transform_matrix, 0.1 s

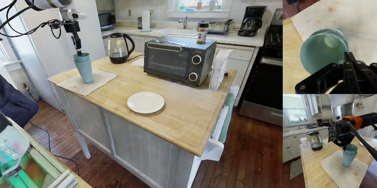R 506 213 173, -6 -12 -99, 40 91 -13, 3. Camera 7 -549 404, 70 48 -53, 54 -84 -4
matrix: -0.914 0.400 -0.061 0.506 0.405 0.907 -0.117 0.213 0.008 -0.132 -0.991 0.173; gripper: 0.003

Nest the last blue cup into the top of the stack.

matrix: -0.911 0.409 -0.056 0.512 0.413 0.904 -0.111 0.218 0.005 -0.124 -0.992 0.164; gripper: 0.034
